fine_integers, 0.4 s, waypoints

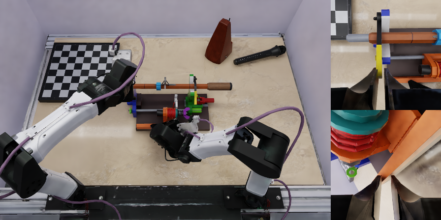R 253 32 43, 77 22 -59, -52 -33 -79, 15. L 322 128 190, 71 -1 -70, -1 -100 1, 8. Camera -165 -13 957, 48 1 -88, 0 -100 -1
25277,3179,4315,-19747,12358,-7840,1487,32182,12812,19029,28869,-19,12106,774

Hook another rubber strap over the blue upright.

25461,3094,3828,-19918,12405,-7904,1402,31744,13108,18735,29009,-32,11960,372
